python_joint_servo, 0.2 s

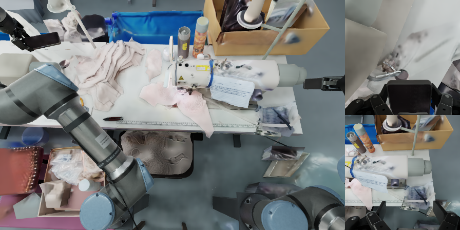R joints -71 -53 -112 -77 81 16, 376 -358 428, 49 0 -87, 1 -100 1, 88. L joints -45 -148 -26 -97 84 -70, 714 784 179, 7 -8 -99, 91 42 3, 78. Camera 75 52 911, 37 2 -93, 4 -100 -1
right.servo_j([-1.238, -0.931, -1.962, -1.340, 1.407, 0.275])
right.gripper.move(0.088)
left.servo_j([-0.789, -2.577, -0.456, -1.686, 1.468, -1.225])
left.gripper.move(0.078)

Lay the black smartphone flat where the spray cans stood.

left.servo_j([-0.778, -2.703, -0.447, -1.570, 1.451, -1.217])
left.gripper.move(0.038)
